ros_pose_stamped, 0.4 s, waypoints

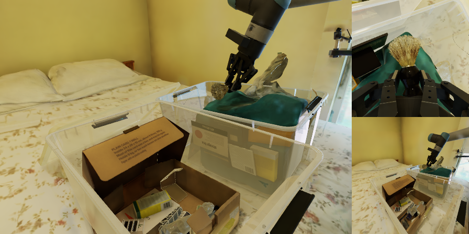R 593 126 245, 33 19 -92, 89 -38 24, 34. Camera 170 734 445, 70 -58 -41, -65 -76 -3
pose: {position: {x: 0.5933, y: 0.1258, z: 0.2449}, orientation: {x: 0.809, y: 0.554, z: 0.194, w: 0.017}}
gripper: {position: 0.0340}

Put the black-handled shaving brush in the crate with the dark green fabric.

pose: {position: {x: 0.6005, y: 0.1143, z: 0.2034}, orientation: {x: 0.803, y: 0.564, z: 0.189, w: 0.013}}
gripper: {position: 0.0000}
